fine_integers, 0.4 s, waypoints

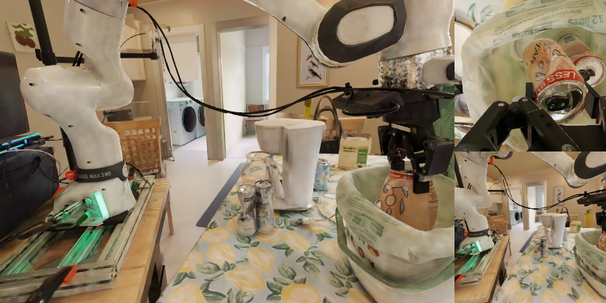R 643 -297 251, 15 -1 -99, 18 98 1, 54. Camera 276 -625 426, 11 96 -27, 99 -13 -5
64291,-29691,25057,2655,29742,7,5386

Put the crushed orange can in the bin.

63855,-29665,18634,2995,29723,-310,5338
